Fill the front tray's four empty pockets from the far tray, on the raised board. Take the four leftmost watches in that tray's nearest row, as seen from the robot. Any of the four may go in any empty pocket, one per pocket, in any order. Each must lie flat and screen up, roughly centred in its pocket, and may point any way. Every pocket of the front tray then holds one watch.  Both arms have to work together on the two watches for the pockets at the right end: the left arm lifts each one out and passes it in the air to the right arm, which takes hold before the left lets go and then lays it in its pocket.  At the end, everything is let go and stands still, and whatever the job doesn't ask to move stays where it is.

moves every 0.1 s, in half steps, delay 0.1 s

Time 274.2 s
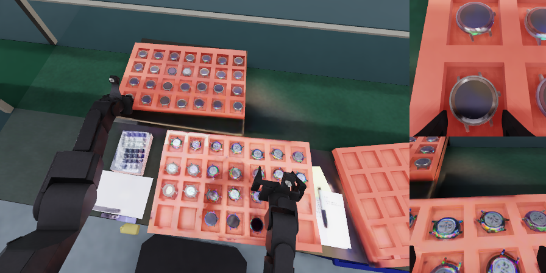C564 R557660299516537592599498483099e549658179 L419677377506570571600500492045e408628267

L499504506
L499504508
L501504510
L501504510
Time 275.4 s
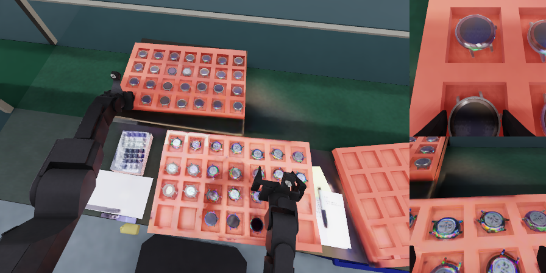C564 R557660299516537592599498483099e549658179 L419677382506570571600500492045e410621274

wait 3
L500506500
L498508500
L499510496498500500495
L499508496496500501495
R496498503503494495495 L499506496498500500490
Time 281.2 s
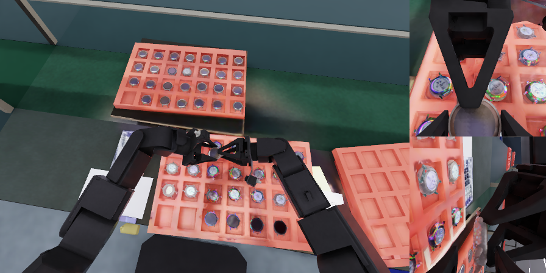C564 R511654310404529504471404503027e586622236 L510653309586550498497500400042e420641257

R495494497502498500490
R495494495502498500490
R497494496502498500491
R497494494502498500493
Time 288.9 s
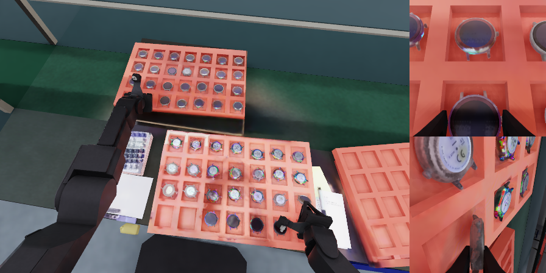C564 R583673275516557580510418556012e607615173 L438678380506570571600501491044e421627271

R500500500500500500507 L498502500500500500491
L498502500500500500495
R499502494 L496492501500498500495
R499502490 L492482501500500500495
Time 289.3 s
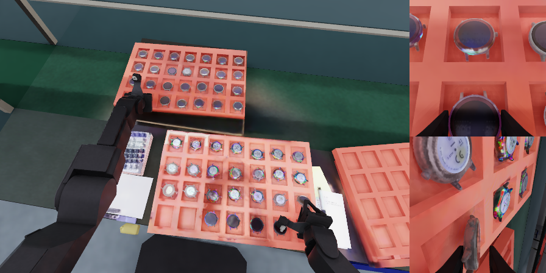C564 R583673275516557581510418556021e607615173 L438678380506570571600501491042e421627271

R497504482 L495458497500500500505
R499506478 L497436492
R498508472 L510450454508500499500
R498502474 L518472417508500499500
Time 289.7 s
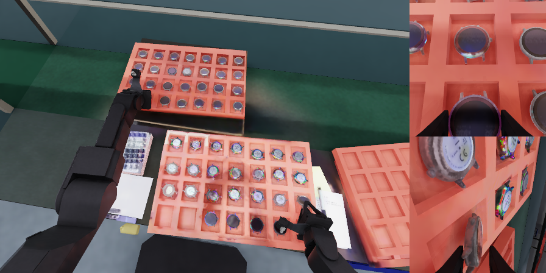C564 R582674273517557581511418556021e607615171 L439669377505572569600502491042e421633265

R498494470 L529492381506500497500
R497490466 L540486373508502497500
R501480467 L539466379512502498500
R506474469 L536462382512502498500
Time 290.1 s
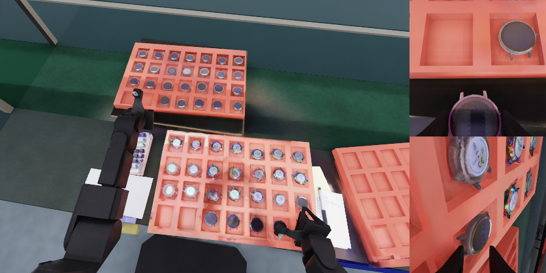C564 R580674268516557581511418556021e608613168 L445672352506573568600501491042e422648244

R505456467 L539468375510502499500
R503442467 L540476369506502499500
R502442471 L540478369506502497500
R499450478 L538476373508502497500
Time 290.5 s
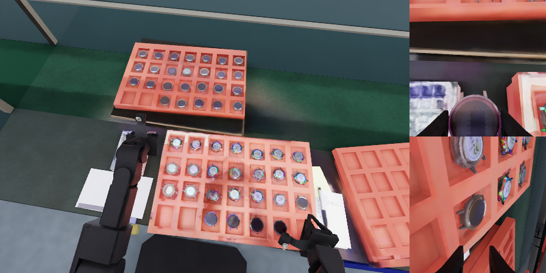C564 R581667263517557580511418556021e610607165 L452670330506572569600501490042e424656225

R499466482 L538478369506502499500e495516392
R500476488 L539480365e491510392
R503486493 L538480367504504499500
R503490495 L534482368
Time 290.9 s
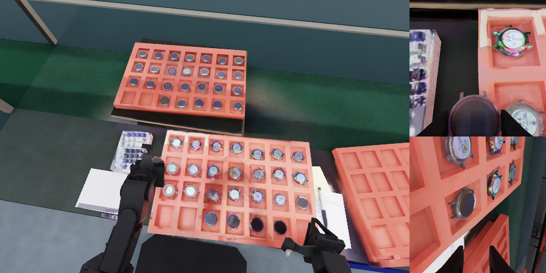C564 R580662261516557581511418556021e612601164 L459668305506571570599502489042e425660204

R503492495 L540482367
R503492495 L540482367503504495500e490484390
R504494497 L528490387e473480411
L519500404
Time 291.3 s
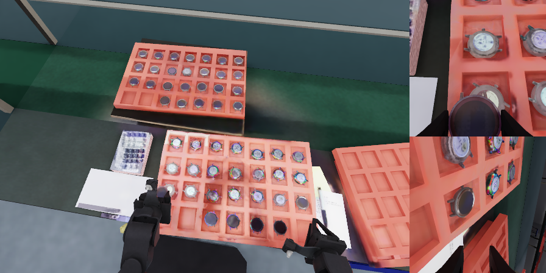C564 R580661260516557581511418556021e613600164 L467667279508571570599500489042e426658183

L501510433
L497516448
L492510473e466494491
L493506483e464498505
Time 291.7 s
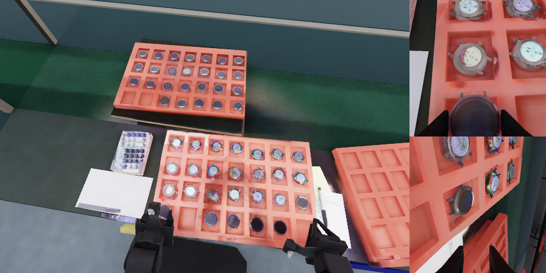C564 R581661260516557580510418556021e613600164 L468670268508570571599500489042e423655172

L497502490
L497498496
hold
hold
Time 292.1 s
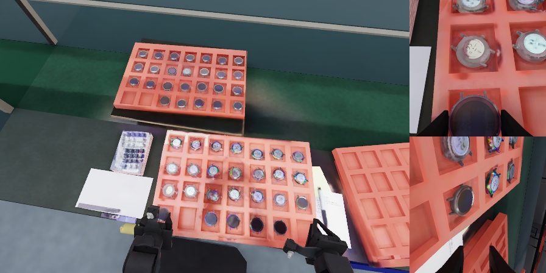C564 R581661260516557580510418556021e613599164 L468670266508570571599501488042e419654172

hold
hold
hold
hold
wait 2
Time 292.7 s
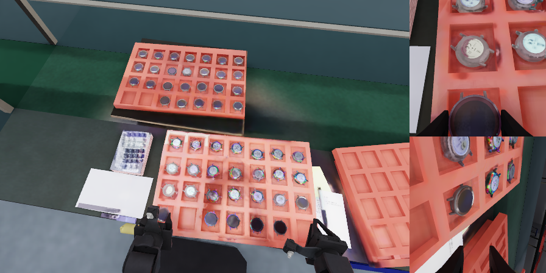C564 R581661260516557580510418556021e613599164 L468670266508570571599500488042e419654172

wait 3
L500506500
L500510498
L499522496
L499532494
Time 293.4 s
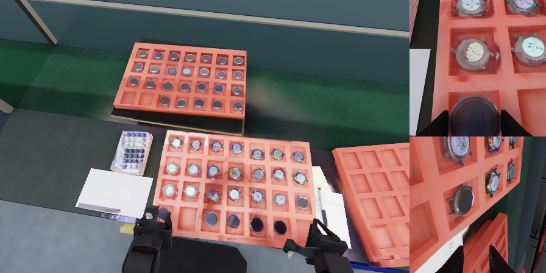C564 R581661260516557580510418556021e613599164 L468670267509569572599499488042e418654172

L499540492494500503500e485500506
L497538492494500503500e483500510
L500528498
L500520502
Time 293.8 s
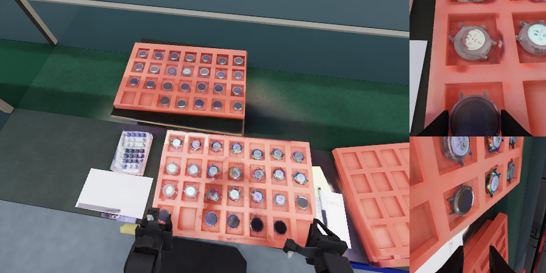C564 R581661260516557580510418556021e613599164 L468675265509570571599499488042e416654172

L500514502498500502514
L500510502498500502506
L500506502
L500506502
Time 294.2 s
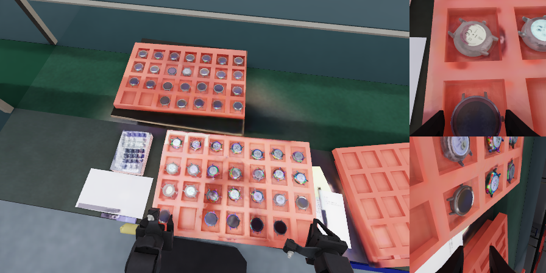C564 R581661260516557580510418556021e613599164 L467676265509570571599499489049e416654173

L500506502
L501504504
L501504504
L500504502
hold
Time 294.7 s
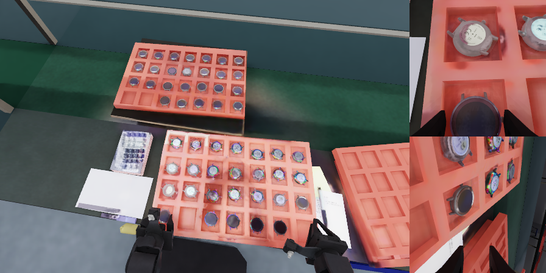C564 R581661260516557580510418556021e613599164 L468677265508570570599500488047e416654173

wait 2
L500490500
L500476500
L495458521
L492442544506498497500
L483446593510496497500
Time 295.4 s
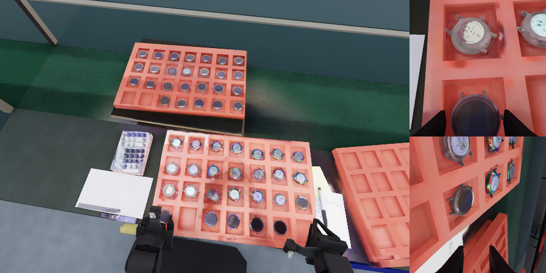C564 R581661260516557580510418556021e613599164 L468675266508573568599501487047e416655177

L473464621508494497500
L467478638506496499500
L465492634
L460496633501494504500
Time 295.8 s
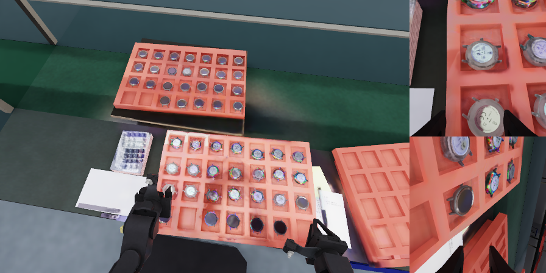C564 R581661260516557580510418556021e613599164 L464668293510570570599499487047e417658199

L464496632500494502500
L466496632
L462500631
L460500633500494502495
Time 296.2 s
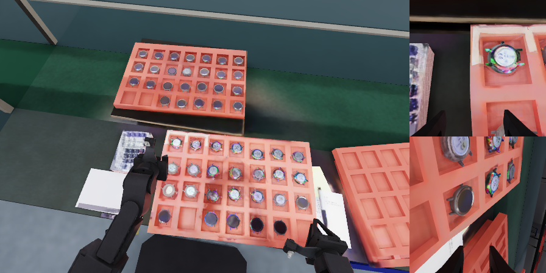C564 R581661260516557580510418556021e613599164 L460667319509570571599500488047e417656222

L464500632498494502495
L464500632498496500494
L462502633
L465508622496494503500
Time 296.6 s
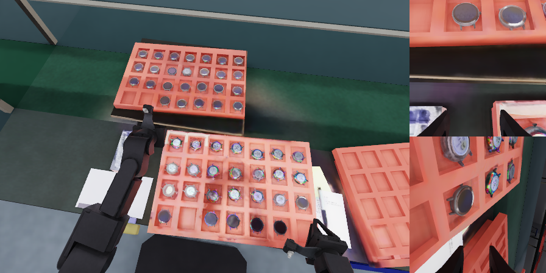C564 R581661260516557580510418556021e613599164 L456665343509569572599500488040e418650241

L473516611496494501500
L497530589
L509544574494496501500
L519546548494498499500
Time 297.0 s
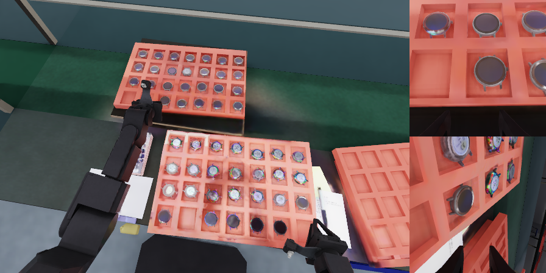C564 R581661260516557580510418556021e613599164 L452667365505568573600502491039e420640258

L527538531493500497500
L516526516
L509516509
L510506503
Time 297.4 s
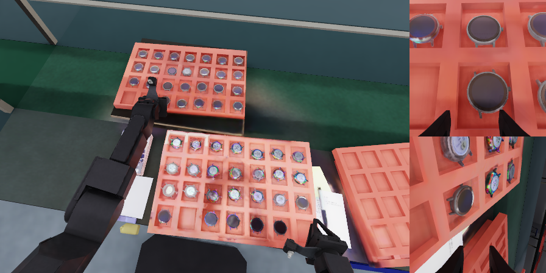C564 R581661260516557580510418556021e613599164 L454673372505570571600502491039e424634265

L510500499
L510496499
L510496499
L510494501
L510496499
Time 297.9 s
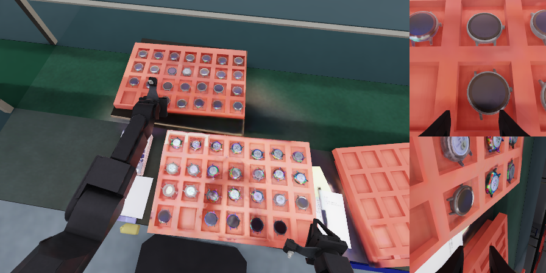C564 R581661260516557580510418556021e613599164 L454674372505571570600501491039e425633266

L508496499
L504498499
hold
hold
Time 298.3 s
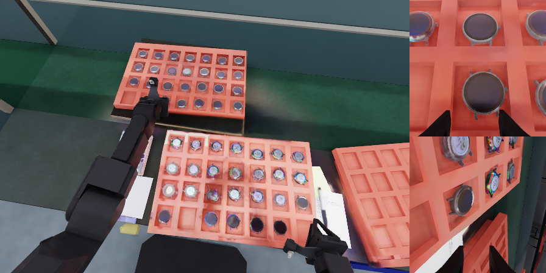C564 R581661260516557580510418556021e613599164 L455673372506571570600501491039e425633266

hold
hold
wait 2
L504504501
L508508503
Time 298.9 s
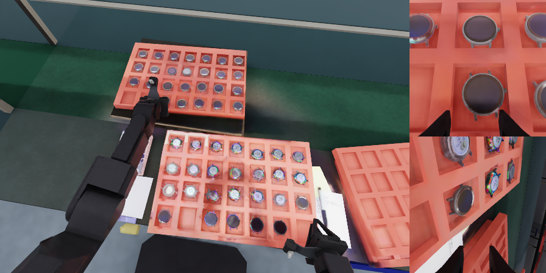C564 R581661260516557580510418556021e613599164 L455673372506570571600501491039e425633266

L510516503
L507520503
L499522504
L497524505
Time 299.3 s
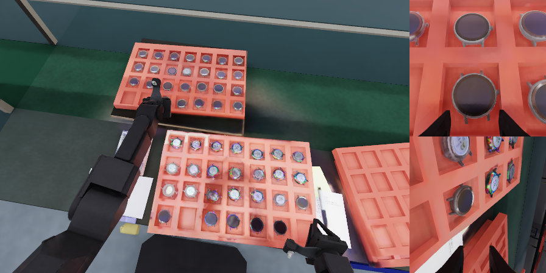C564 R581661260516557580510418556021e613599164 L457675373507570572600500491039e427633266

L494520501496500501506
L496512501496500501506
L495504505
L497504505
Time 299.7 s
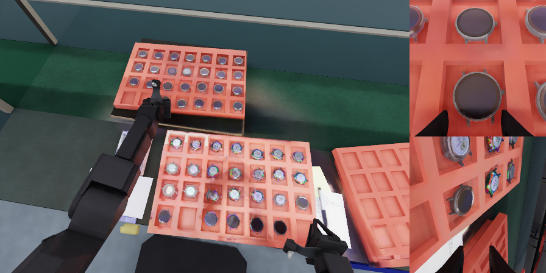C564 R581661260516557580510418556021e613599164 L457677373506570571600500491043e427632267

L499504508
L499504510
L500504512
L500502514
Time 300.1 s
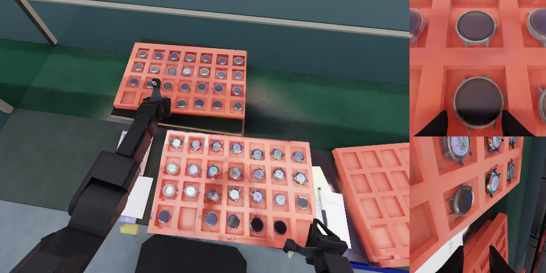C564 R581661260516557580510418556021e613599164 L457677375506570571600500491044e428630269

L500504512
L500504512
L499506510
L499506510
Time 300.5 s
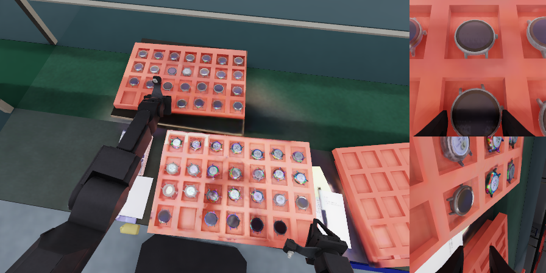C564 R581661260516557580510418556021e613599164 L457677378506570571600500491044e429627272

L499506506
L499506504
L498506502
L498504500
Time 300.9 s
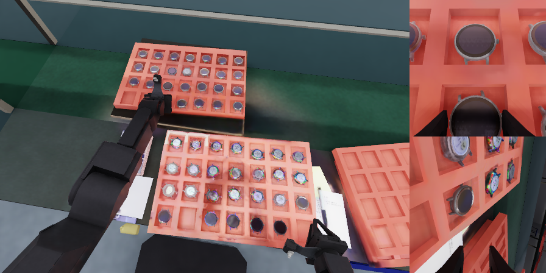C564 R581661260516557580510418556021e613599164 L457677379506570571600500491044e429625274

hold
hold
L498502500500500500495
L498502500500500500495
L498504500498500500491
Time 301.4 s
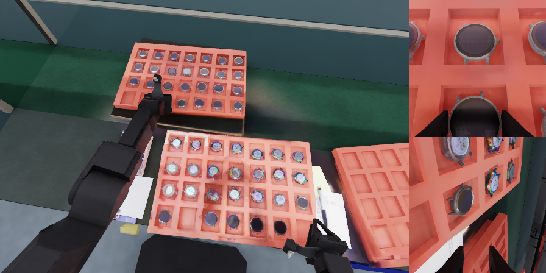C564 R581661260516557580510418556021e613599164 L457678379506570571600500491042e429624274

L498504500498500502495
R491498507500494502512 L495494497500500502495
R484496516503486504512 L493486495500500500495
R469492535505470503507 L495460497504502499505
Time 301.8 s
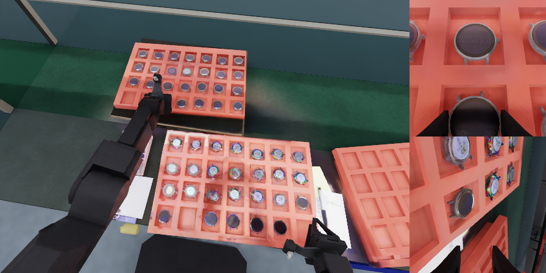C564 R579661261513557581510418556028e613599165 L458677379507571570600500491042e429625274

R461486552508458503500 L499444494504504499500
R455486565511450505500 L520444471510522499500
R455494567510446503500 L537454446514538496500
R452492572511444505500 L553472416511550494500
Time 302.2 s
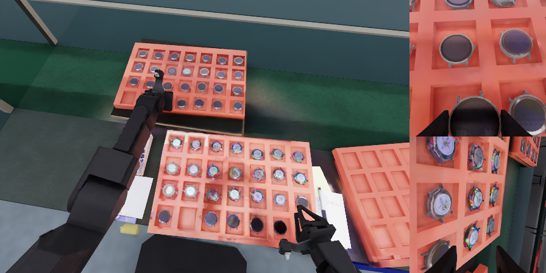C564 R567657270480551583495414552032e614600171 L463669374516570569598497480042e426630269

R450494572509444507500 L563472404511558494500
R448494576511446506500 L567458405515560494500
R442498577509446509500 L565456406517560493500
R442498577509446509500 L567466402515560494500
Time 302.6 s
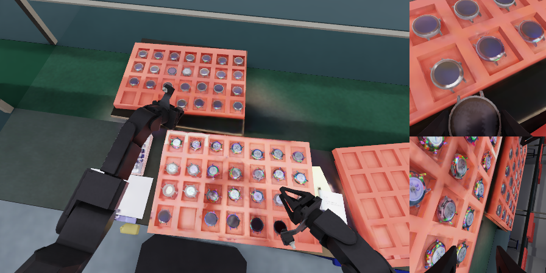C564 R553653283438543565476410536032e613606186 L479662353553563557577493437042e417639258

R443496581511446508500 L568476397511560494500
R441496581509444509500 L568478395509560495500
R439498583509444509500 L568478397511560494500
R440496585509446509500 L566480398509558495500
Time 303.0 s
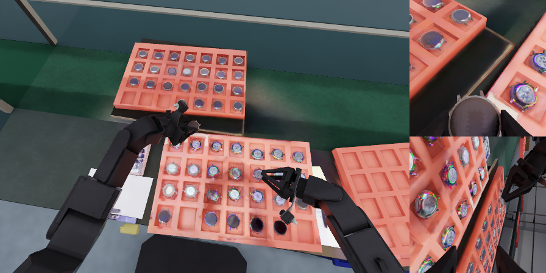C564 R540649295412534533470406516032e606615207 L495657332577555533542495409042e412640256

R439500583507448507500 L566484400509558495500
R436508572505462505500 L557482415510550497500
R434514558503476504500 L549480434508540497500
R441522529498486500500 L536484456506530497500
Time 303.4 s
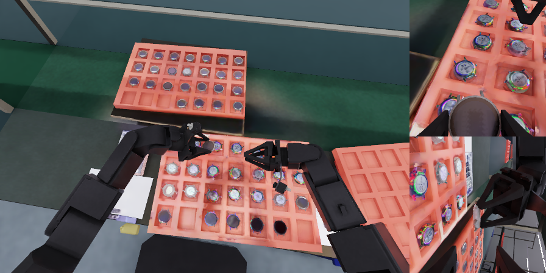C564 R528648306404528506472404501032e595619227 L506654314586551506508498400042e413638258

R448522518 L526492468504520499500
R465512509 L516498482502512500500
R473506506e493490521 L512498486502508500500
R480504505e495488519 L507500495
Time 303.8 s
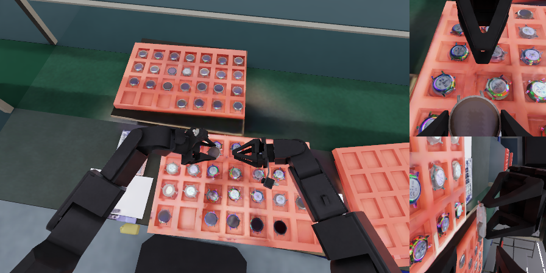C564 R521651308404527505473404502032e591620232 L509653310587550498498500400042e414637260

R490502503 L505498495
R495498509 L503500495
R495498509 L503498495
R497498508 L503500495
R497498508 L503498495
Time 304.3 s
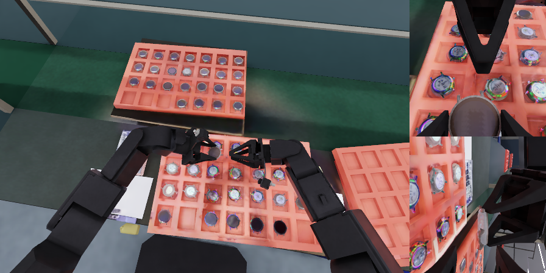C564 R520652308404528504472404502032e591619233 L509653310587550498498500400042e414636260

R497498507
R496502503
R496502501
R496500501
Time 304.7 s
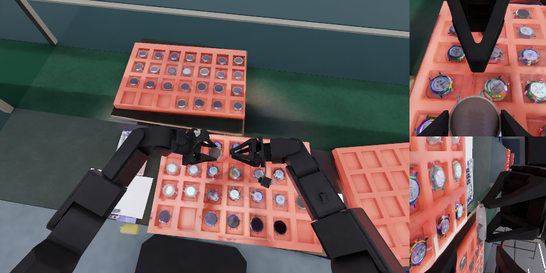C564 R521652308404529504472404502032e591619234 L509653310586550498497500400042e414636261

R494498501
R494498501
hold
hold
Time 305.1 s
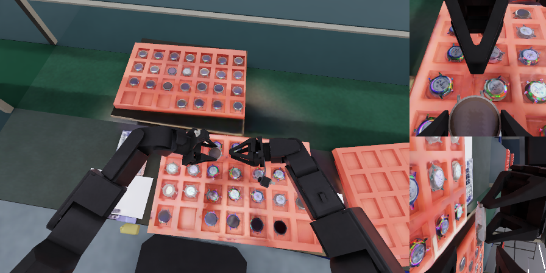C564 R520651309404528504472404502032e590619234 L509653309586550498497500400042e414636261

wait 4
R494500501
R488502500
R470504500
R457504498
R453504497
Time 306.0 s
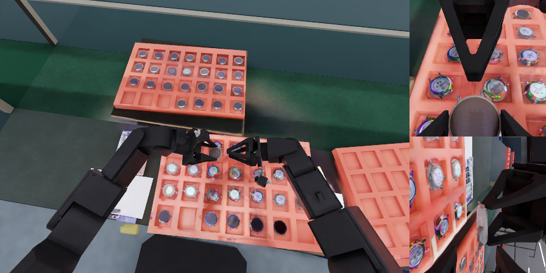C564 R516653310404529505472404503032e589620235 L509652309587550498497500400042e414636261

R457502494
R469500494502496500495
R477498493502496500495
R487498494502498500490
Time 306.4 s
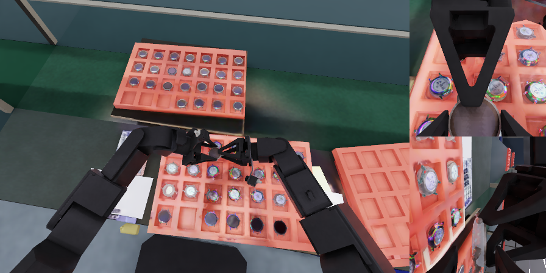C564 R511653310404529505471404502028e587621237 L509652309587550498497500400042e414636261

R491496493502498502490
R493496493502498502490
R493498495500498500491
R493498495500498500493
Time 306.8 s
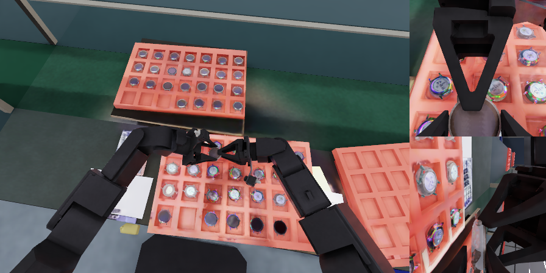C564 R511653310404529505471404502013e586621237 L509653309586550497497500400042e414636261

R495498495500498500495
R495498495
R495498495
R495498495500498502505
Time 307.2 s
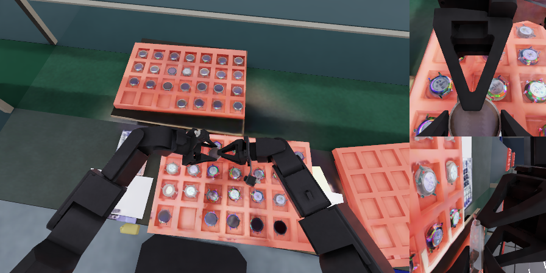C564 R511653310404529505471404502010e586621237 L509653309586550497497500400042e414636261

R495498497
R497498496
R498498498
R498498498
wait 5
L500502502500500500514
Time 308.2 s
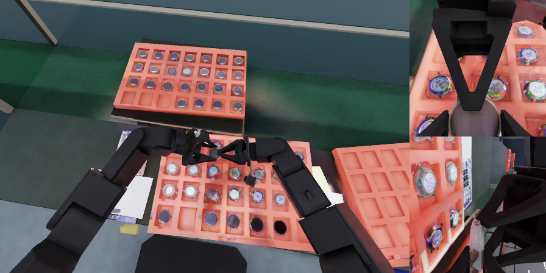C564 R510653310404529504471404502010e586621237 L509653309586550497497500400042e414636261

L500502502500500500512
L500504502500498500508
R507504505 L500504500
R521502505 L491502505
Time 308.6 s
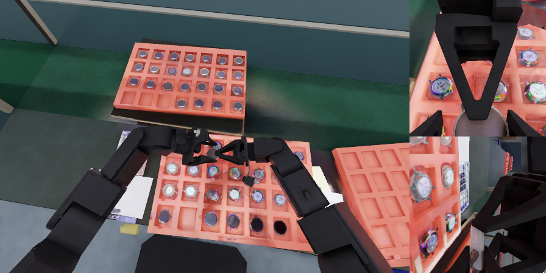C564 R509652309404528503472404501010e586621237 L509652310587550498497500400053e414636261

R533498503 L479496511
R562494493497512496500 L456494533496484503500
R587492486497518496500 L440492557495468505500
R613498454495536493500 L423510572495450509500
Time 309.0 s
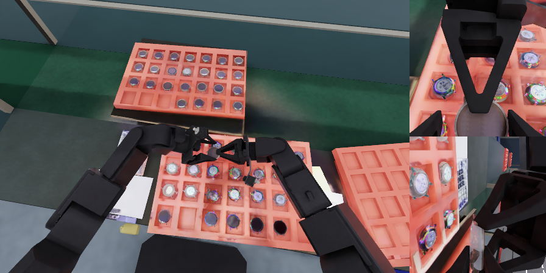C564 R514649309404527508473404501011e591620231 L508649313587550503503499400054e412637259

R611520426486552490500 L415528581492436511500
R589520402486552490500 L437534553491440509500
R574504409493552491500 L452528547493442505500
R572492413495552493500 L459518550494442503500
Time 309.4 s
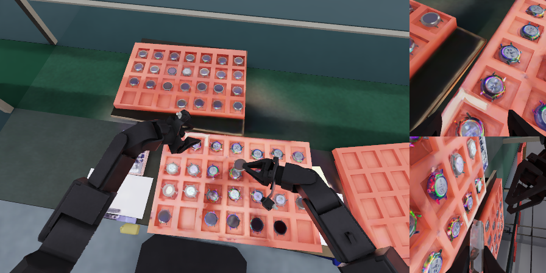C564 R534654296417535544472407522010e605616208 L491656331571559539550496414054e410641253

R578500410491552491500 L459520550495442505500
R580506410488554490500 L457524551493442505495
R578504412490554489500 L457526551491442505495
R576504412488552490500 L455528553491442505490
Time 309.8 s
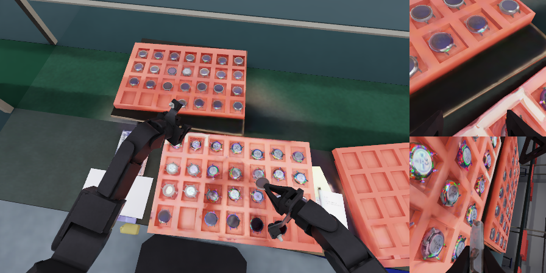C564 R550656280445543571480410539010e613606186 L480659343544563563583498444049e417645249

R577506414488552490500 L455534553489442506490
R577504416490552489500 L458540561489444508494
R575508415488554490500 L466534572491446505500
R573510415486552490500 L490540572492464503500
